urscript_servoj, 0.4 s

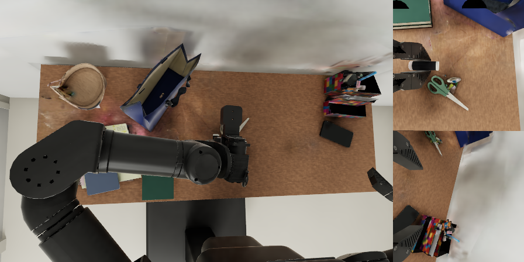R joints 25 -21 -76 -153 1 75 96, 267 -453 258, 76 31 -58, 37 -93 -2, 108. L joints 80 142 75 -134 168 -4 79, 313 25 129, 10 -1 -99, -8 -100 0, 20. Camera 301 204 848, 7 -16 -99, -1 -99 16
servoj([0.4348, -0.3682, -1.3202, -2.6706, 0.0153, 1.3088, 1.6754]) # right
rq_move(0) # right
servoj([1.3984, 2.4847, 1.3077, -2.3391, 2.9317, -0.0750, 1.3837]) # left
rq_move(208) # left

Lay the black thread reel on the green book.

servoj([0.4571, -0.4415, -1.1916, -2.6740, -0.0043, 1.2749, 1.6711]) # right
rq_move(112) # right
servoj([1.3908, 2.4028, 1.2946, -2.3966, 2.9155, -0.0639, 1.3847]) # left
rq_move(255) # left
